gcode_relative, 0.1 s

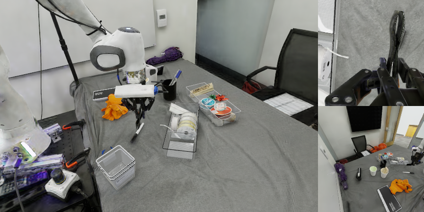R 439 -115 131, -1 0 -100, -87 50 1, 21. Camera 257 -740 610, 33 76 -56, 90 -44 -7

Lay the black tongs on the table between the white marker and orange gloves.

G91 G1 X-6.6 Y19.8 Z-12.9 A0.0 B0.0 C-2.2 S0.5
